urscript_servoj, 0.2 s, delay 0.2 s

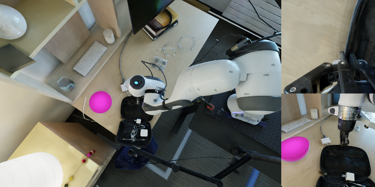R joints 33 47 -7 -101 7 148 -8, 581 281 30, 0 0 -100, -48 88 0, 9. Camera 476 444 967, 11 -20 -97, -86 -52 1
servoj([0.5729, 0.8195, -0.1276, -1.7697, 0.1302, 2.5847, -0.1329])
rq_move(230)

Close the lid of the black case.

servoj([0.7419, 0.7899, -0.2708, -1.7925, 0.0343, 2.5519, 0.0195])
rq_move(255)
